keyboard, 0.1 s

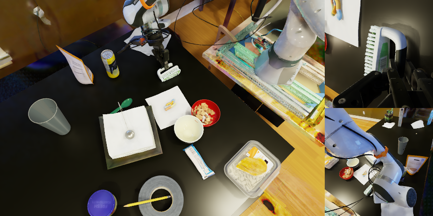R 15 802 633, 33 78 -53, -43 62 65, 18. Camera 825, 0 89 45, 100 0 0

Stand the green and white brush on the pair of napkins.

> a2 r8 w3 i1 q2 j3 x18
